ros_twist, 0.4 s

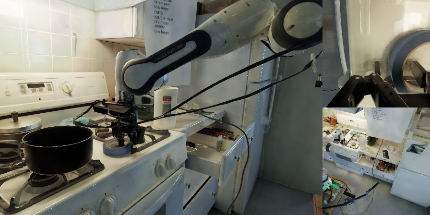R 727 130 15, 0 -1 -100, 100 4 0, 54. Camera 248 643 317, 54 -82 -20, -83 -56 5

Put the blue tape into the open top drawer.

twist: {linear: {x: -0.001, y: 0.000, z: 0.000}, angular: {x: 0.00, y: 0.00, z: 0.00}}
gripper: {position: 0.053}
